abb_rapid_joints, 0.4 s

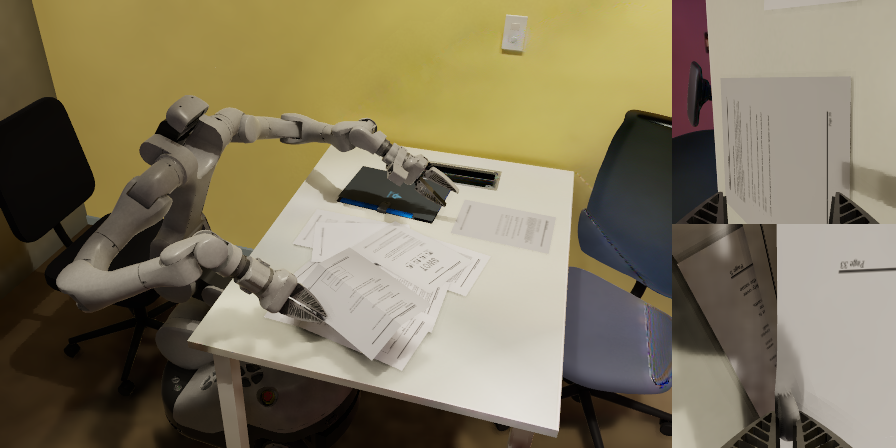R joints -101 -68 49 -123 -14 31 63, 490 -302 94, 65 34 -68, 36 65 67, 8. L joints 61 67 5 -126 30 33 -53, 668 361 85, 86 1 -51, -51 3 -86, 58. Camera 932 -1404 1175, -28 78 -56, 94 34 0
T_ROB_R: MoveAbsJ [-100.8,-68.4,48.9,-123.5,-13.9,30.8,62.8], vmax, fine, tool0;
T_ROB_R: g_MoveTo 7.8;
T_ROB_L: MoveAbsJ [61.0,66.9,4.8,-125.5,30.3,32.9,-52.7], vmax, fine, tool0;
T_ROB_L: g_MoveTo 58.0;

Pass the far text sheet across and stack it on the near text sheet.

T_ROB_R: MoveAbsJ [-99.9,-71.4,49.2,-127.4,-11.6,18.8,65.0], vmax, fine, tool0;
T_ROB_R: g_MoveTo 0.0;
T_ROB_L: g_MoveTo 59.6;
